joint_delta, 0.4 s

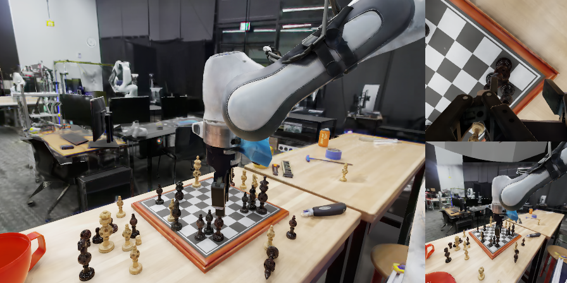R joints 10 -24 10 -150 -4 129 -15, 387 111 134, 5 -11 -99, -59 80 -12, 52. Camera 38 477 419, 71 -66 -25, -67 -74 4

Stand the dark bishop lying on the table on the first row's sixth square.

R525433551427398490441500
